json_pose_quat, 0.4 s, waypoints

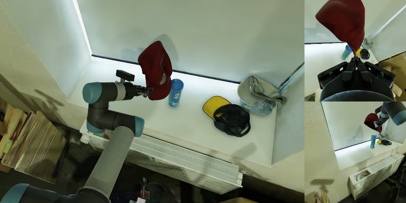R 526 -145 374, 39 -72 -58, -58 -68 45, 4. Camera 12 -168 1257, 46 1 -89, 1 -100 0
{"arm": {"position": [0.526, -0.145, 0.374], "rotation": [0.340, 0.861, -0.216, 0.310], "gripper": 0.004}}

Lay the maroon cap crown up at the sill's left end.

{"arm": {"position": [0.618, -0.088, 0.289], "rotation": [0.340, 0.870, -0.049, 0.353], "gripper": 0.000}}
